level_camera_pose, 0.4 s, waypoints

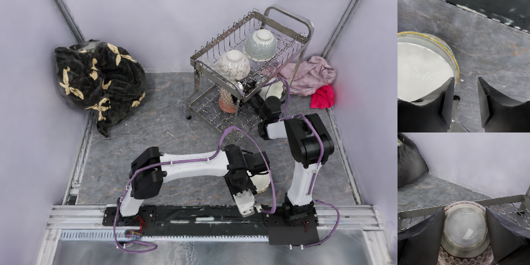R 137 768 663, -56 -19 81, 82 1 57, 56. L 121 863 273, 20 97 -13, -94 16 -30, 31. Camera 954, -3 87 50, 100 3 0
R534692416444481581582501557056 L530716318520597487406516470031

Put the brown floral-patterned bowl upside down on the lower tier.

R532697418443494582582501557015 L534720322527596494408524468032
